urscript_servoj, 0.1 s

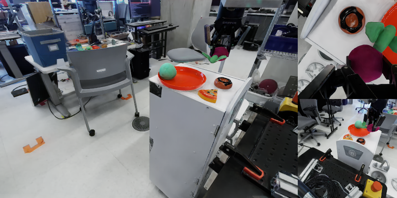R joints -12 6 4 -129 -1 135 38, 527 -69 100, 0 1 -100, 71 70 1, 49. Camera 300 470 265, 62 -54 -57, -66 -75 0
servoj([-0.2093, 0.0989, 0.0758, -2.2536, -0.0152, 2.3533, 0.6666])
rq_move(112)

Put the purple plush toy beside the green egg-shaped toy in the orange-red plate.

servoj([-0.1800, 0.1605, 0.1189, -2.1740, -0.0464, 2.3377, 0.5209])
rq_move(228)
